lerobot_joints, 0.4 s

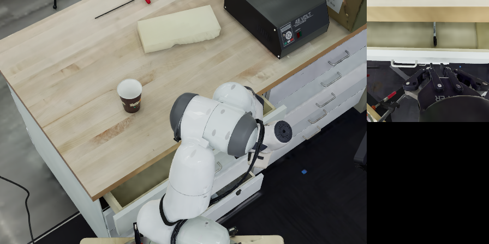R joints -23 17 -7 -140 67 149 51, 440 -207 110, 35 30 -89, 61 -79 -3, 29. Camera -568 3 1777, 56 0 -83, -1 -100 0
{"j1.pos": -23.4, "j2.pos": 17.4, "j3.pos": -7.0, "j4.pos": -140.2, "j5.pos": 67.2, "j6.pos": 149.1, "j7.pos": 51.3, "grip.pos": 32}

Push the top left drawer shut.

{"j1.pos": -23.0, "j2.pos": 17.6, "j3.pos": -5.0, "j4.pos": -139.9, "j5.pos": 71.0, "j6.pos": 151.1, "j7.pos": 49.6, "grip.pos": 33}
